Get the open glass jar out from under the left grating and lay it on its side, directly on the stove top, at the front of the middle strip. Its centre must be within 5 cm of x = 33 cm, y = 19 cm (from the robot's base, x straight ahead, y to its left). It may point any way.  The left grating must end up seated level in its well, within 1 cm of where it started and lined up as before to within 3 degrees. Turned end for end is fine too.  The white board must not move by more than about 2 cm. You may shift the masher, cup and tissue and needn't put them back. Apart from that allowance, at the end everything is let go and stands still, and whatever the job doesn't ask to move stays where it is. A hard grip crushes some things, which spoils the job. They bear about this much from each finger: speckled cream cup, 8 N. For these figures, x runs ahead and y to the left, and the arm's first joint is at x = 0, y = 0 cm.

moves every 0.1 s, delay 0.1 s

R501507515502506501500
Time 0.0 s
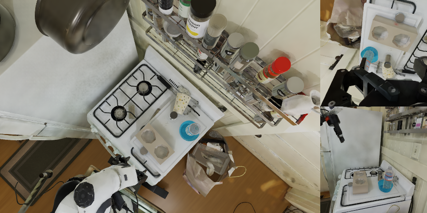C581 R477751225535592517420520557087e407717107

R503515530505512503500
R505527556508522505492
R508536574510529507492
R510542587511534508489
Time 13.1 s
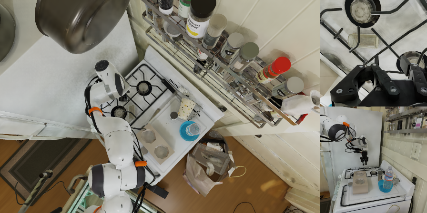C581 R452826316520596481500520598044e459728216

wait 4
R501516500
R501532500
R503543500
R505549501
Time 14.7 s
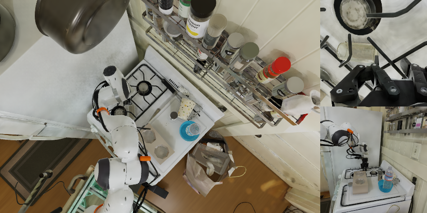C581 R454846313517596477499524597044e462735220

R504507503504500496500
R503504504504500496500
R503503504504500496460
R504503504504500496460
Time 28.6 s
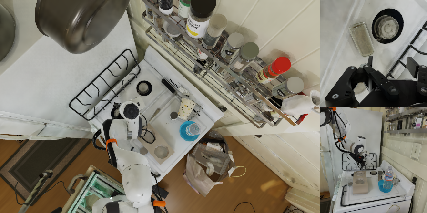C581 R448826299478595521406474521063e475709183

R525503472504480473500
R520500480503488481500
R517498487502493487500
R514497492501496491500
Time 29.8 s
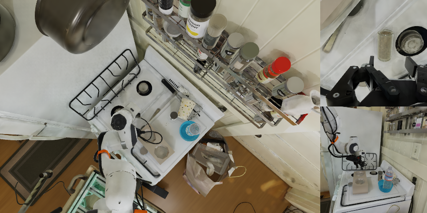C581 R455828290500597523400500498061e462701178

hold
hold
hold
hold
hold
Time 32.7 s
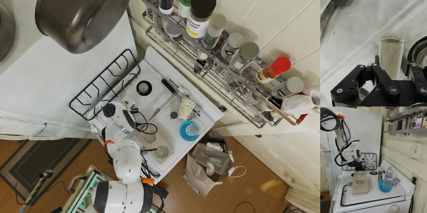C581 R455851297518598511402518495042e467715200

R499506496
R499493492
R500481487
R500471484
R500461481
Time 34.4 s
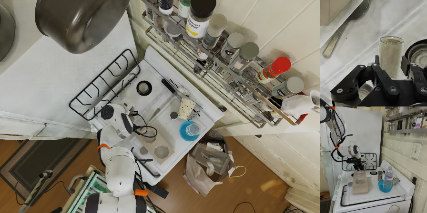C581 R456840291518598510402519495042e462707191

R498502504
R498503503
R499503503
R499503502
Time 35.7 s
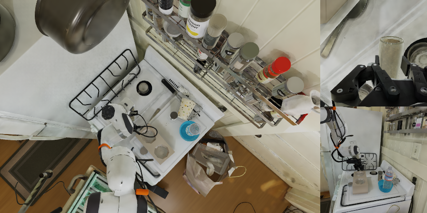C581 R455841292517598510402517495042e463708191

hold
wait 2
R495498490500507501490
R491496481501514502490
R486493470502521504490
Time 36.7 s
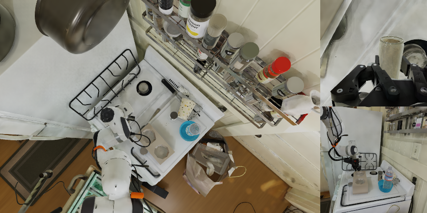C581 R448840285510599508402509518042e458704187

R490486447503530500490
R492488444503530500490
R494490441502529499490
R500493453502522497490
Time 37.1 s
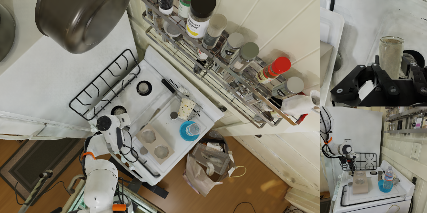C581 R441837273504600506411501545042e446699178

R504496452502518495490
R503500451502516496490
R503501456502513496490
R505504458502510496490
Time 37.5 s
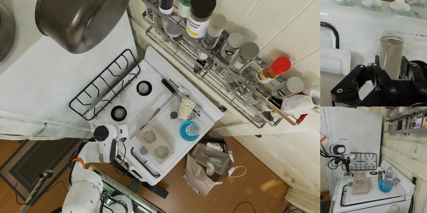C581 R438837261504600505421500561042e432696169

R508505462502508496490
R509506465502507497490
R509505471502506497490
R511507479501504497490
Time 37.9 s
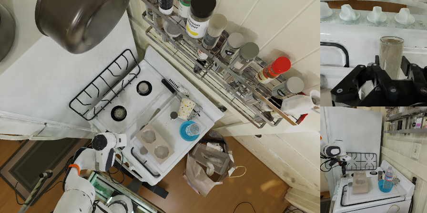C581 R438839252505600506425500567042e426696162

R511509485501503497490
R511510488501503498490
R511511490501503498490
R510511491
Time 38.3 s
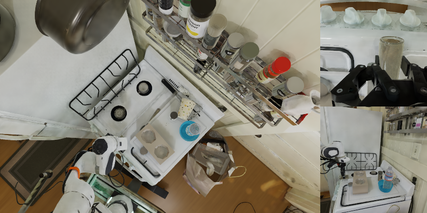C581 R439840250506600507426500568042e424696161

R508512492
R506514493
R504515493
R503512493
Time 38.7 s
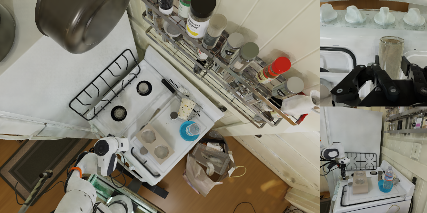C581 R441842249507599508426500568042e426696162

R502510493
R503507494
R503505494
R503504494
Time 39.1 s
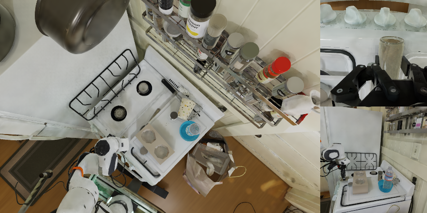C581 R441844249506600508426499568042e427696165

R503504494
R503504494
R503503495
R502503494
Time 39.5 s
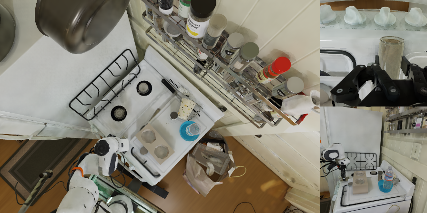C581 R441844249507599508428500569042e427696165

R502503494
R502503494
R502503494
R502503494
R502503494
R502503494
R502503494499500500514
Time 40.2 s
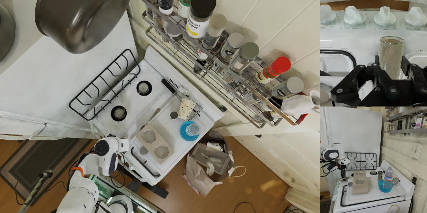C581 R441844249507599508428500569042e427696165

R502503494499499500514
R502503494499499500514
R501502496499499500508
hold
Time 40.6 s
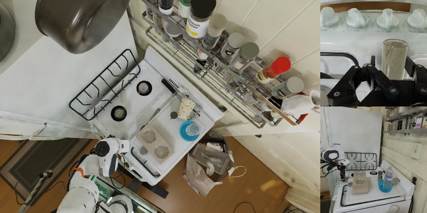C581 R441846247507599507428501569056e427696165

R500498503
R500498504
R500498504
R500498503
R500498503
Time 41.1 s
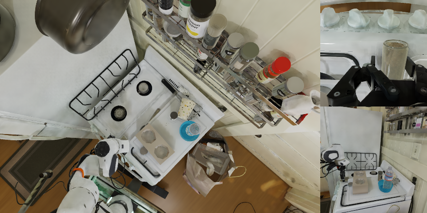C581 R442846247508599507428501569056e427696165

R500498502
R500484502
R500470501
R499453507500503503500
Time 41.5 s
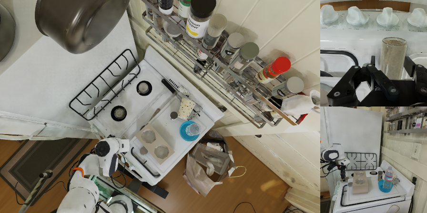C581 R442844248507599507427500569056e427696164

R496440513501505505500
R494444534504511514500
R491453552505516522500
R490466567506520530507
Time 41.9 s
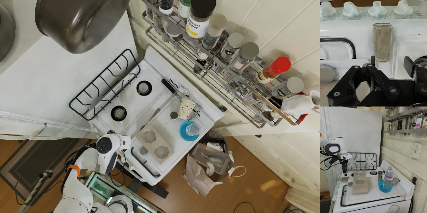C581 R443830255501599511432493573056e423696156

R489476576506522535507
R487484582506523539508
R487487586505523540500
R487487589505522540505
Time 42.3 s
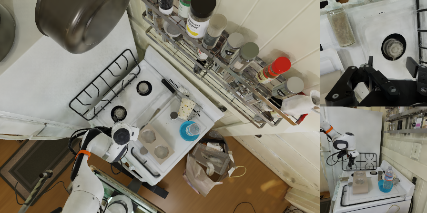C581 R442819276476594523457468584065e433696164

R487485591506522540500
R487484588507521539505
R487483585507520537500
R488486570505516531500
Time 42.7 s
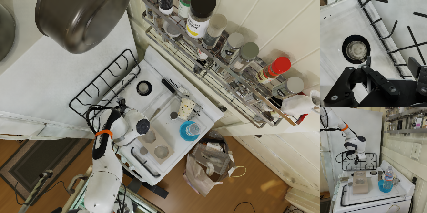C581 R441814301452578539492451587071e448699179

R488488557504513526500
R488492537502507518500
R488495521501503512500
R488496510501501508500
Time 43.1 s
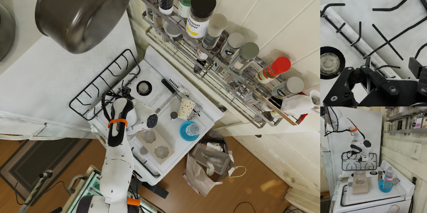C581 R441811317443565550514448584072e456704188

R487496505500500506500
R487496502500500505500
R487496501500500505500
R490498501500500504500
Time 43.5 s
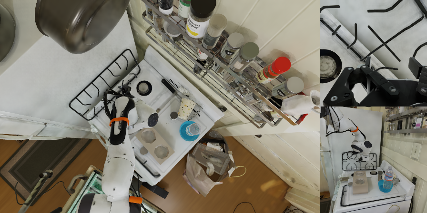C581 R440811318441563550516448584072e458705189

R494499500
R498501500
hold
hold
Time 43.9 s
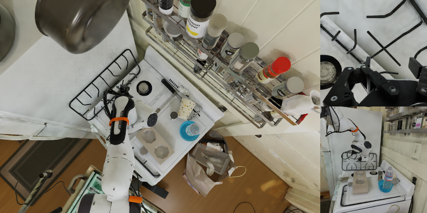C581 R438810318440562550517449584072e458705190

hold
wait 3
R491509507
R483518514
R474528523
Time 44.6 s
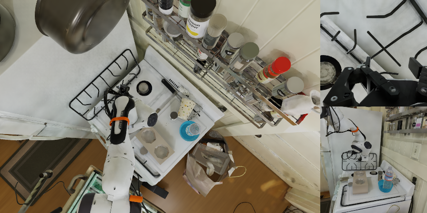C581 R437811319439561550517449584072e458706191

R470537530
R472537530
R476533528
R483527525
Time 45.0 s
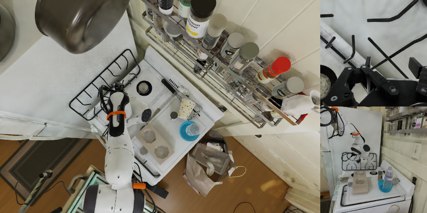C581 R428819324437561549517449584072e460711198

R487522523500502498500
R493515517500502498500
R498510512500502497500
R502506507500502496500
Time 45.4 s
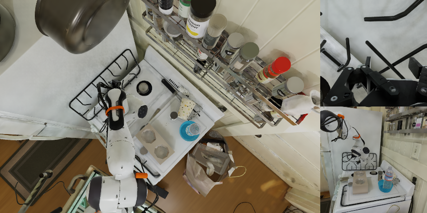C581 R423824329437560549517450585072e462716204

R503505505500502496500
R503504503500502496460
R502505503500502496460
R501504502500501497460
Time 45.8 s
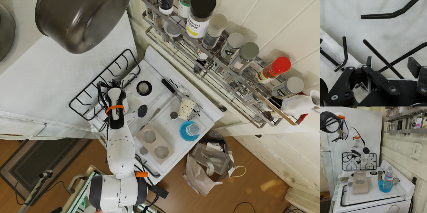C581 R423825330438560550518449584064e462717205

R500503501500500498460
R501502500500500499460
R502502500500500499460
R500499500500500500469
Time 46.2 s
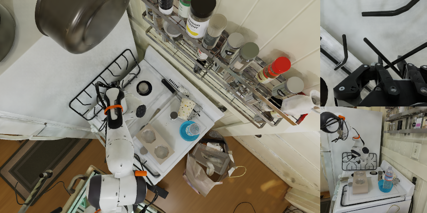C581 R423826330440562550517449584031e461717205

R500499500500500500470
R500499500500500500470
R500499500500500500470
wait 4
R501488499501500501490
R503476497
R505463495502500502490
R508451492503500502490
R516444482501501497490
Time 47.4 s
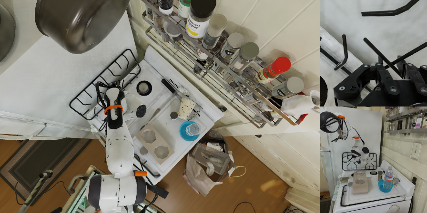C581 R424825331440562551518448584031e461716205

R522442470498501493490
R521455463492501488490
R517468459487501485490
R512482460483501483490
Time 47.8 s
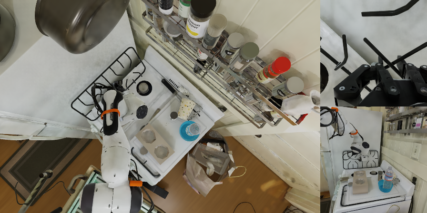C581 R431816328447568550513448584031e457710198

R507491463481501483490
R506496467480502483490
R508498470480502483490
R510499473481503482490
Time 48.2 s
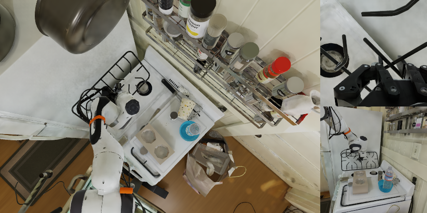C581 R434818319461585536503462593031e451706194

R512500476481503482490
R512500480481503482490
R511500484481503482490
R511503488482503482490
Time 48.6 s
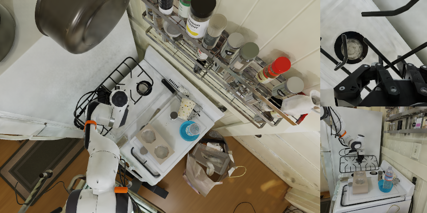C581 R437823312480596518497481598031e447707195

R511508492482503482490
R512513494481503482490
R512515495481503482490
R514517496481503482490
